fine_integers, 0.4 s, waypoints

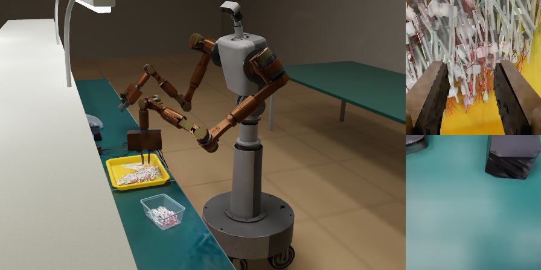R 642 -417 194, 66 3 -75, 3 -100 -2, 84. L 627 158 89, 0 -2 -100, -97 26 0, 19. Base. Camera 987 1945 879, -32 -88 -34, -94 34 0
64159,-41704,19381,-29128,-311,-11097,8368,62707,15760,8913,19094,-24808,192,1935,0,0,0

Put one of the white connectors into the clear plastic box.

64159,-41684,19379,-29109,-307,-11097,8368,62500,16171,6556,18913,-25081,-15,1861,0,2,0
